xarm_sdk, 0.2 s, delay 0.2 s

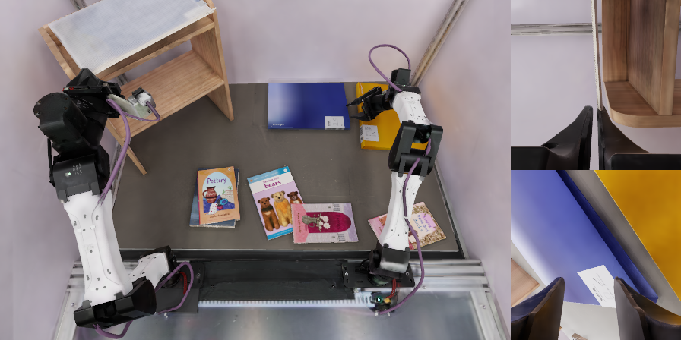R 584 -314 50, 52 41 -75, -62 -42 -66, 40. L 324 384 502, 100 1 -2, -2 -1 -100, 3. Camera -166 12 954, 48 4 -87, 0 -100 -4
right.set_servo_cartesian([584.2, -314.2, 50.4, -138.4, 2.1, -54.2])
right.set_gripper_position(386)
left.set_servo_cartesian([323.5, 384.4, 501.8, -91.0, -0.3, -89.6])
left.set_gripper_position(28)

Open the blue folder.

right.set_servo_cartesian([578.6, -286.9, 27.4, -132.1, 0.7, -50.6])
right.set_gripper_position(385)
left.set_servo_cartesian([333.6, 385.3, 452.9, -91.2, -0.4, -92.1])
left.set_gripper_position(0)
